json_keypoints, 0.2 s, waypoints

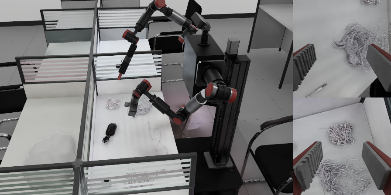R 495 -216 246, 40 -10 -91, -26 -97 -1, 46. L 430 -5 112, 10 -58 -81, -24 -80 54, 59. Camera 500 1558 1275, -9 -82 -56, -99 11 0
{"right": {"points": [447.9, -204.2, 356.0, 504.0, -184.0, 246.8, 486.9, -247.5, 246.0]}, "left": {"points": [418.7, 64.3, 209.4, 420.9, -36.9, 133.7, 439.9, 26.9, 90.6]}}

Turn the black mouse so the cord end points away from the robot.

{"right": {"points": [448.1, -204.3, 355.9, 504.3, -184.0, 246.7, 487.0, -247.9, 245.9]}, "left": {"points": [432.7, 78.8, 211.1, 446.4, -21.1, 134.8, 449.6, 45.0, 90.5]}}
